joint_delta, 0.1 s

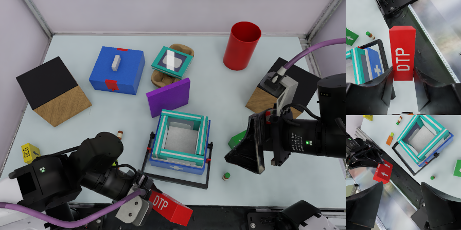R joints 24 52 67 -62 -32 13, 141 -133 279, 32 72 -62, 53 -67 -52, 78. L joints -56 52 36 -29 45 45, 51 51 158, -30 -81 -50, -89 42 -16, 38. Camera 0 -2 707, 45 2 -89, 2 -100 -1

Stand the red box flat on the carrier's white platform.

R268516561474326105501 L492648734329331225462
